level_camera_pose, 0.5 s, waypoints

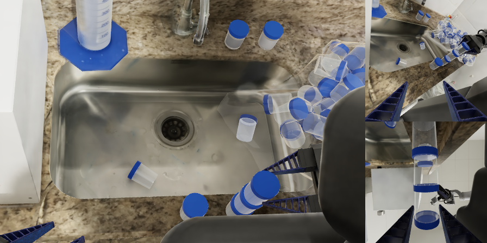R 250 647 214, -94 34 -8, 9 0 -100, 47. L -61 641 129, 67 39 63, 71 -57 -41, 66. Camera 954, 15 88 44, 99 -17 0
R562662304406534492509500400047 L485660282567539563571443459066

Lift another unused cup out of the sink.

R573658304406533491509501400066
